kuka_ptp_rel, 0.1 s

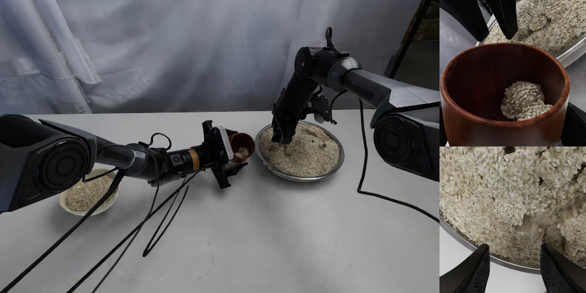R joints 14 143 -128 7 64 106, 539 -154 73, 25 17 -95, -96 14 -23, 39. L joints -24 143 -82 44 -42 14, 492 -49 57, 55 -78 -30, -73 -27 -63, 75. Camera 17 -12 495, 74 1 -67, 0 -100 -2

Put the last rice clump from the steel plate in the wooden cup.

R: PTP_REL {A1 0.13, A2 -0.18, A3 0.36, A4 -0.25, A5 -0.30, A6 0.05}
R: GRIP(39.7)
L: GRIP(59.7)
